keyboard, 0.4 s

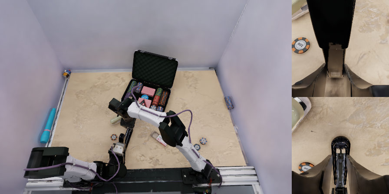R -95 954 419, 5 97 22, 97 0 -25, 24. L -125 963 294, 25 30 92, 97 0 -26, 24. Camera 1000, 0 83 55, 100 -1 0

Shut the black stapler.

R> a1 r10 w3 L> d1 x24
